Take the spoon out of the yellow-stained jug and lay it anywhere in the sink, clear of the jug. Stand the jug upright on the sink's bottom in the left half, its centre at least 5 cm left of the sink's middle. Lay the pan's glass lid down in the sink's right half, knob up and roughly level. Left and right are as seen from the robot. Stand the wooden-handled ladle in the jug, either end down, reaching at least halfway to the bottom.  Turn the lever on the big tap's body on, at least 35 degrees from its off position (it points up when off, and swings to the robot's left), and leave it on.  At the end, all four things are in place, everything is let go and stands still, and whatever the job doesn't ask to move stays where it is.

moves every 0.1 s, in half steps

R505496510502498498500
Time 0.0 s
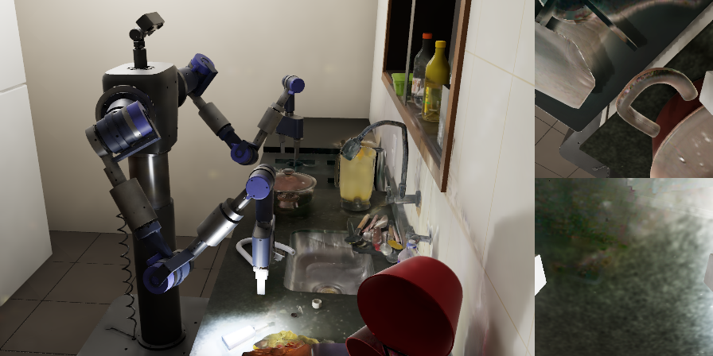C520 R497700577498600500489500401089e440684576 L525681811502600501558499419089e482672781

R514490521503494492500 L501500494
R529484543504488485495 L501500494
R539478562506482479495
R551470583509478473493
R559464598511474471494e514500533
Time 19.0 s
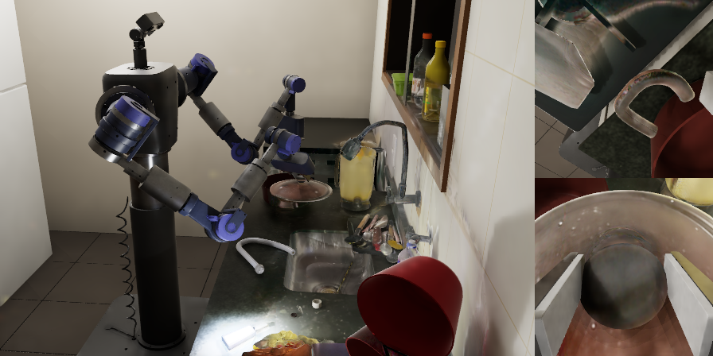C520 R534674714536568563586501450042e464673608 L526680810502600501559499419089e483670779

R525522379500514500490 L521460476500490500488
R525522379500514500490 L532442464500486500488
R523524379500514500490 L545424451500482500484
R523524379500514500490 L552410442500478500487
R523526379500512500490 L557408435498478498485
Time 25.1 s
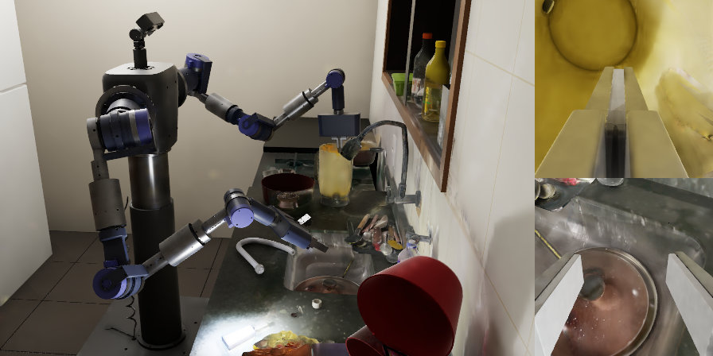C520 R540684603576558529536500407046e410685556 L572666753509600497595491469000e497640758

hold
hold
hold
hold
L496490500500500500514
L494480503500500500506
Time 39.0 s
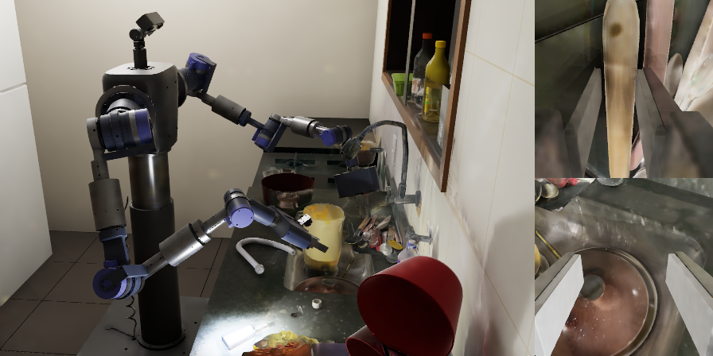C520 R540684603576558529536500407046e410685556 L592708706525592470586465463018e510641791

L504478502
L513448495502502496490
L521422490503504492490
L529400485506508485490
L532386482508512479490
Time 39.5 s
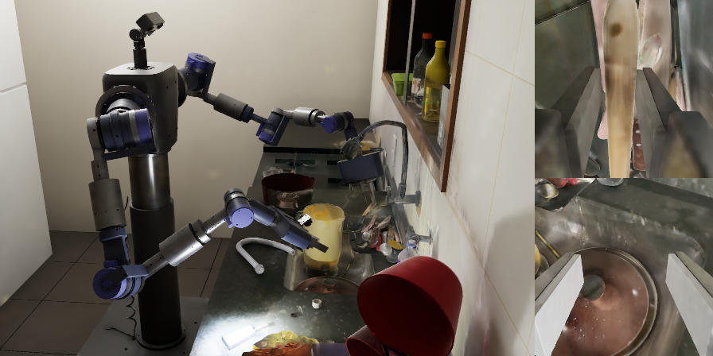C520 R540684603576558529536500407046e410685556 L596691705530591473582461458018e513633790

L532380480507514475490e510464481
L530378481509514475490e508466477
L507382473512518464490
L484384468515526454490
L472388469519530450490
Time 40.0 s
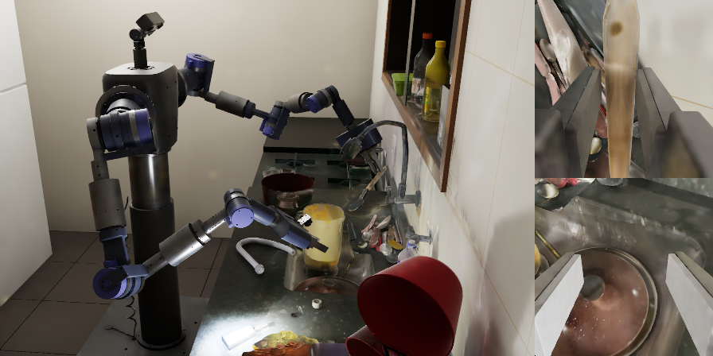C520 R540684603576558529536500407046e410685556 L598658697555579474554443438018e515627789

L464392468520530447490
L460398468520528447490e497514508
L458402468520530445490e495518509
L444422466518530448490
L428436466518530448490
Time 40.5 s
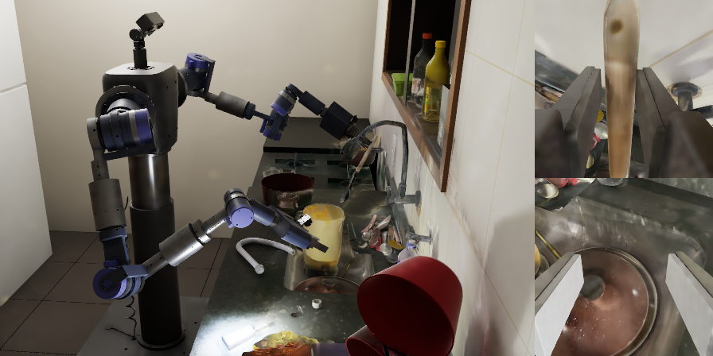C520 R540684603576558529536500407046e410685556 L584632688580549467502442419018e515630793

L416458471520530447490
L402472468520530445490
L396478467520530445490e484544522
L394482467520530447490e482546522
L394484467519530450490
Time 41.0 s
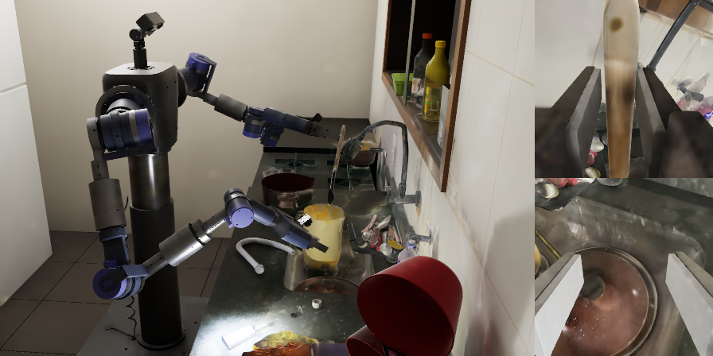C520 R540684603576558529536500407046e410685556 L557624679585514449454470416018e513638800

L398486469519528450490
L415486475515524456490
L429488480512520464490e492520519
L454492487510514477490e489524511
L473498493505508487490
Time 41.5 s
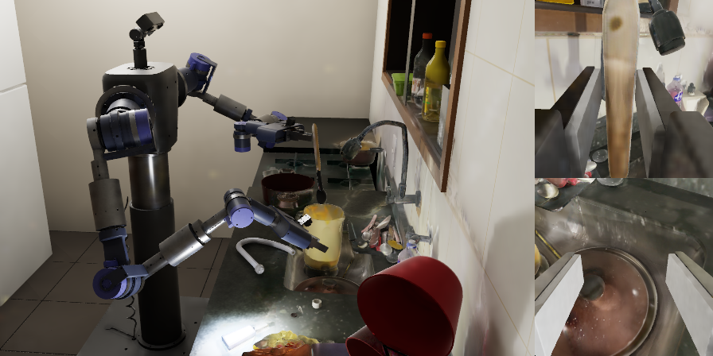C520 R540684603576558529536500407046e410685556 L538622674575495434434498425018e511641805

L488498497501502494490
hold
hold
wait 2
R507494505500502498500 L500514500
R513488511501504494500 L500528502
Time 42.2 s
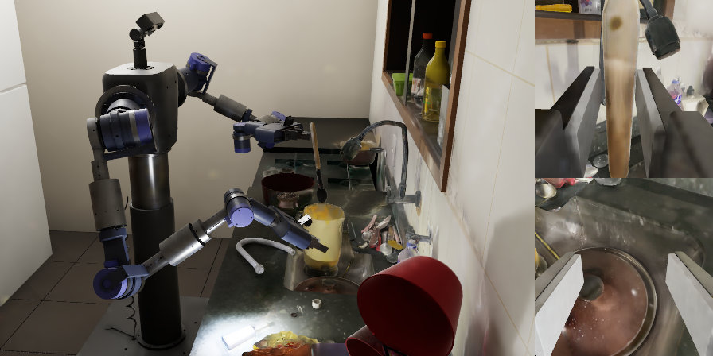C520 R541684603577557528534500406046e410685558 L537622674574493434433499425018e511643806

R529474523504508485500 L502558504502502500490
R542462534506512479500 L503584506
R555448546507514473500 L502602504e460564524
R566438555509518469500 L500606502e454568519
R571434559510520467500 L498614502
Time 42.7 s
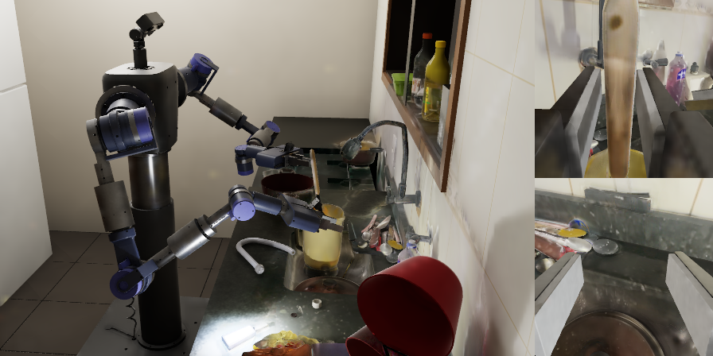C520 R555670614592535519521499402046e413691577 L537647675574494433433500426018e503655811

R573432562510518465500 L500612502
R571434563510518467500 L500606500
R571434559510518467500 L498602500
R558444552509516471500 L498576500e472530501
R547454543508512477500 L498552500e478524500
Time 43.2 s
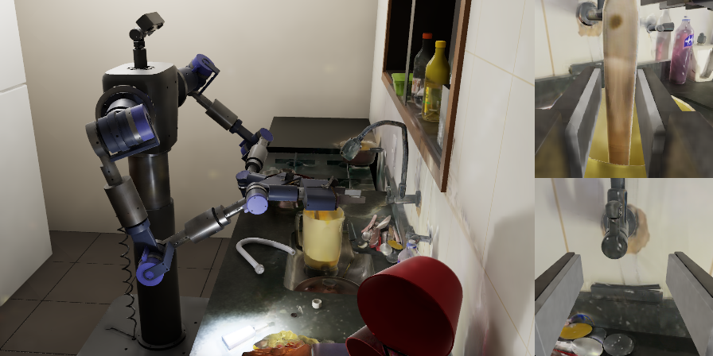C520 R573654629600505505505503400046e419692607 L538672675574494433433501426018e497663813

R531470529504508485500 L498536500
R518482516503506492500 L500524500
R507492509 L500512500
R500498504
hold
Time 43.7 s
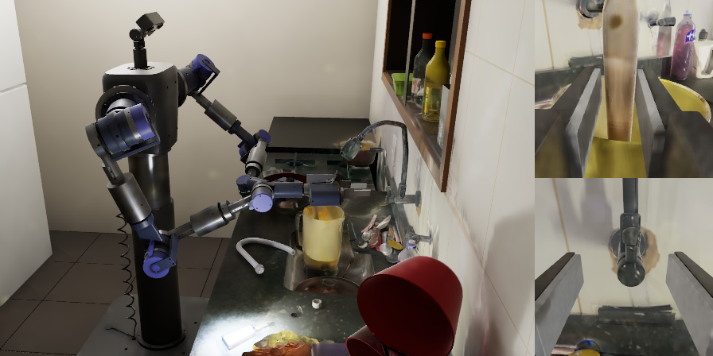C520 R577651632600500502502505400046e421690617 L538676675574494433433500426018e495664812

hold
hold
R512498497 L500498500500500500532
R524498495 L500500500500500500532
R544496493 L500500500500500500520
R559496491500498500500e559490473
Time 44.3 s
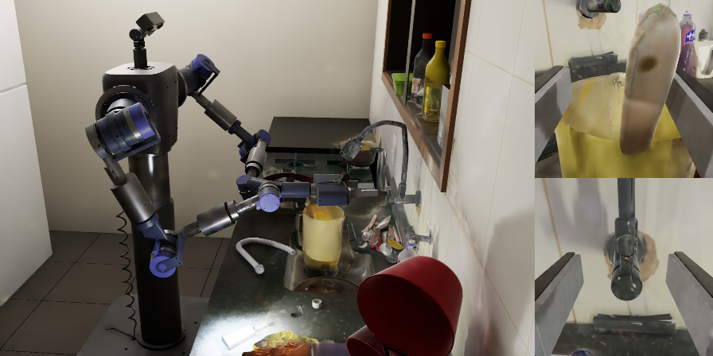C520 R584651631600500502502505400046e426689616 L538676675574494433433500426049e495664813

R558494494e556490476 L491498507
R552496496 L482498516
R538496500 L463494532
R528496501 L449490548
R514500500500500500495 L445490552
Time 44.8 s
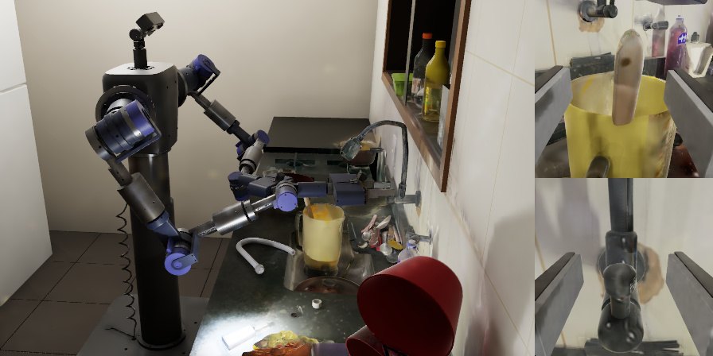C520 R595650630600499502502505400045e437687614 L528673682574494433433500426049e493666818

R502500500500500500495 L445490552
R500500500500500500493 L460494537
R500500500500500500493 L476498523
R500500500500500500493 L489498511
R500500500500500500493 L498500504e490508505
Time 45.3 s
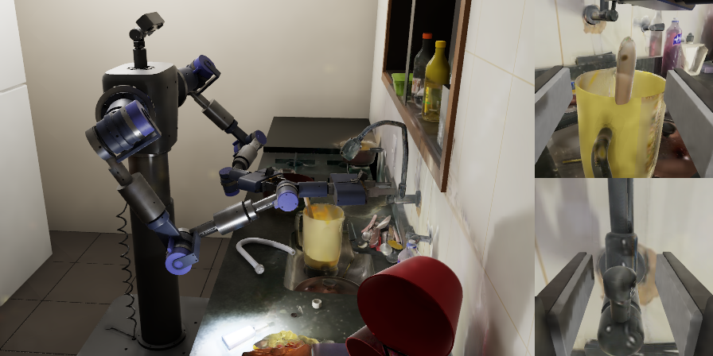C520 R595650630600499502502505400033e437687614 L521672689574494433433500426049e490668825

R500500500500500500493 Le492506503
R500500500500500500493
R500500500500500500493
R500502500500500500493
R500500502500500500493
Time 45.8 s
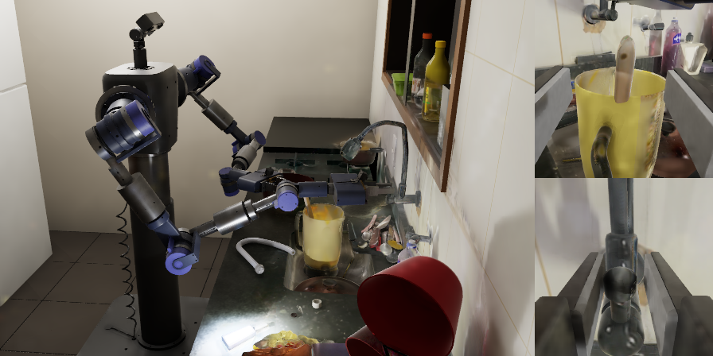C520 R595650630600499502502505400020e437687614 L520672689574494433433500426049e489669825

R500500500500500500493
R500500500500500500493
R500500498500500500493
R500500500500500500495
R500500500500500500495
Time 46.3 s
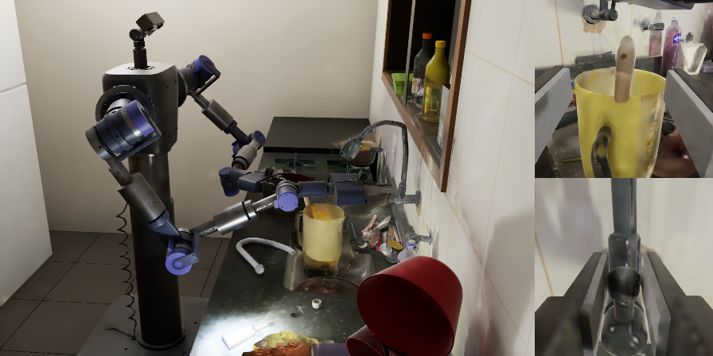C520 R595650631600499503503505400017e437687613 L520672689574494433433500426049e489669825

R500500500500500500507
R500500502492500499500
R501500506484500500500
R499500510472500499500
R499500512460502498500
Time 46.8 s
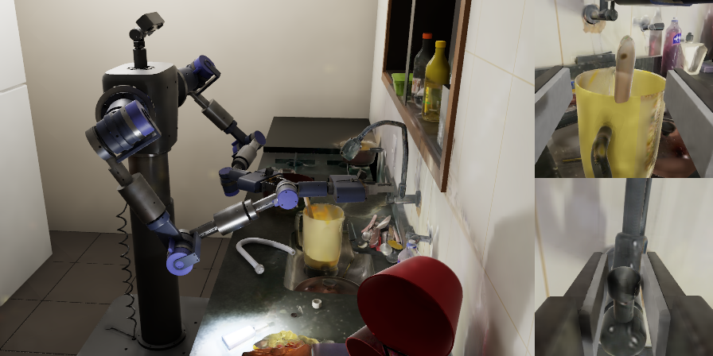C520 R595650632600499502502489401017e438687611 L520672689574494433433500426049e489669825

R499502512458502499500
R500502514458500499500
R501504512458500499500
R501506512458502499500
R499506512458502499500
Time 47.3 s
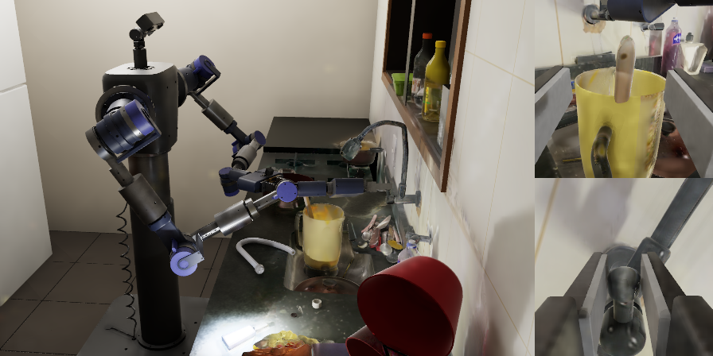C520 R595651636600498502501452413017e439687607 L520672689574494433433500426049e489669825

R499506510458502499500
R499508510456502499500
R501508510456502499500
R501506506468500500500
R500506504478500500500
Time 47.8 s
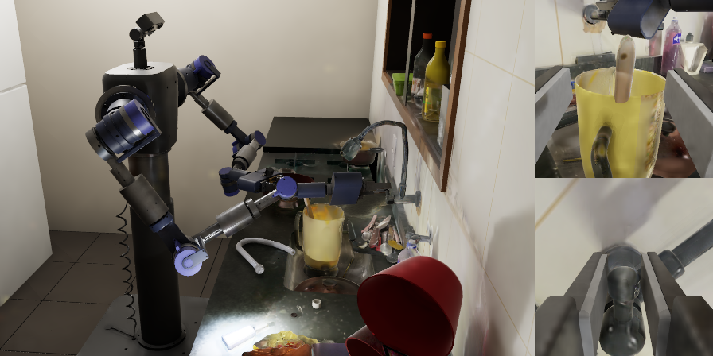C520 R595653638600498502500425434017e441687602 L520672689574494433433500426049e489669825

R500504500488502499500
hold
hold
hold
hold
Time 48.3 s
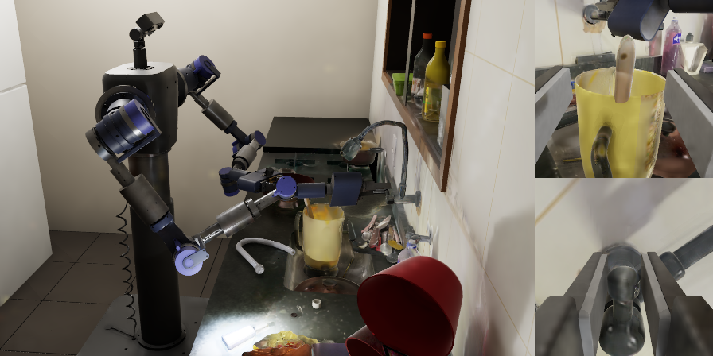C520 R595653638600498502499423437018e441687602 L520672689574494433433500426049e489669825

R500500500500500500523
R500500500500500500523
R500500500500500500508
hold
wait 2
R492500501
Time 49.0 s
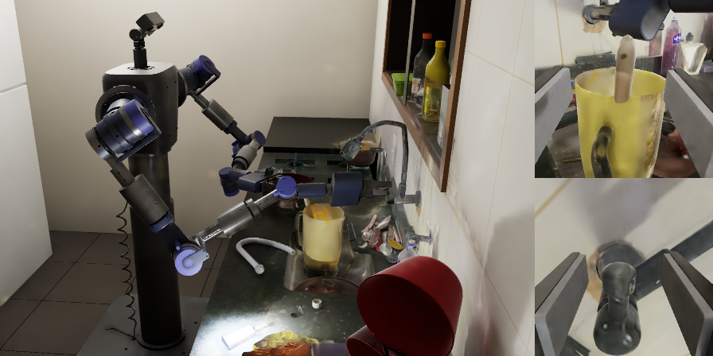C520 R595653637600497501499422437041e441687602 L520672689574494433433500426049e489669825

R482502500
R462508500
R446512500
R439514499
R439514499
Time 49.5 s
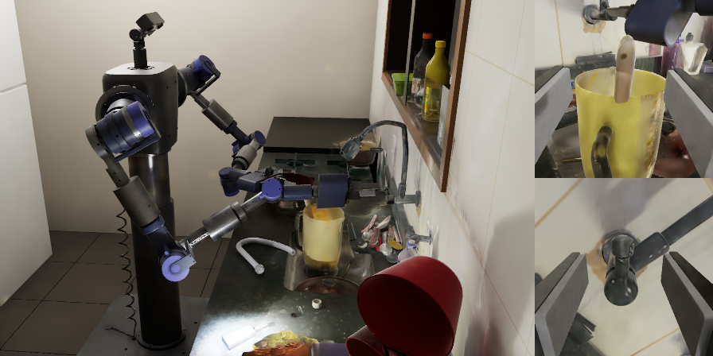C520 R583654637600497501498422437041e432690601 L520672689574494433433500426049e489669825

R458510499
R474506499
R488504499
hold
hold
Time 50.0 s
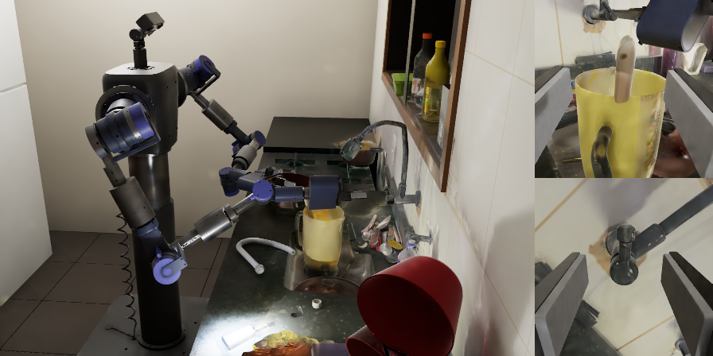C520 R578655637600497501499422437041e426692600 L520672689574494433433500426049e489669825

hold
hold
hold
hold
hold
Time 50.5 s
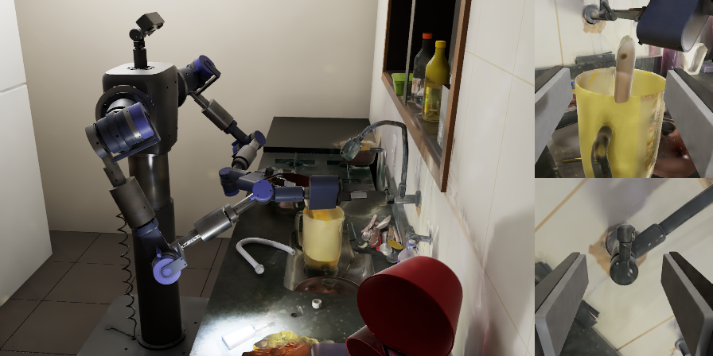C520 R578655637600497501499422437041e426692600 L520672689574494433433500426049e489669825

hold
hold
hold
hold
hold
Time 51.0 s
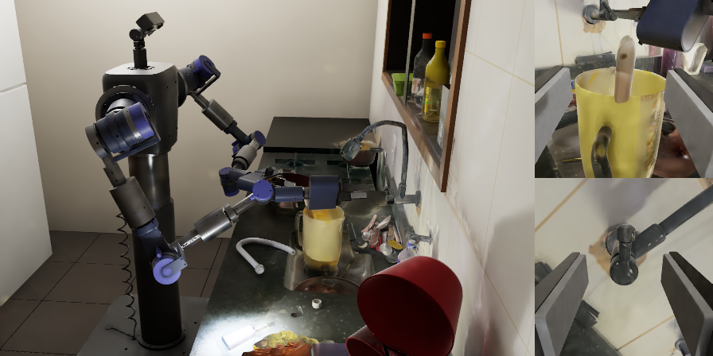C520 R578655637600497501499422437041e426692600 L520672689574494433433500426049e489669825

done
